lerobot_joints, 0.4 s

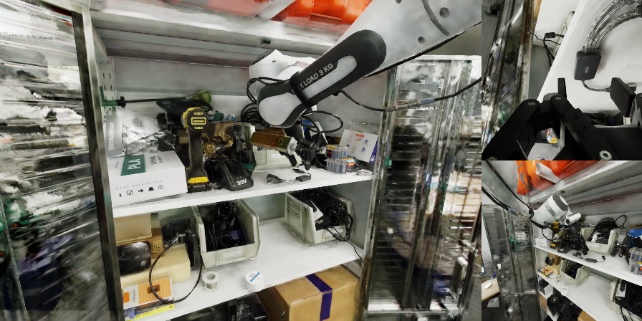R joints 26 24 -23 -87 -27 112 93, 703 -49 376, 12 -53 -84, 98 20 2, 50. Camera 158 451 541, 86 -46 -21, -47 -88 1
{"j1.pos": 25.6, "j2.pos": 24.3, "j3.pos": -23.4, "j4.pos": -86.5, "j5.pos": -27.0, "j6.pos": 112.3, "j7.pos": 92.8, "grip.pos": 57}

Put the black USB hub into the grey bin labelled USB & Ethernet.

{"j1.pos": 23.2, "j2.pos": 26.3, "j3.pos": -23.2, "j4.pos": -86.7, "j5.pos": -24.0, "j6.pos": 116.2, "j7.pos": 90.8, "grip.pos": 57}
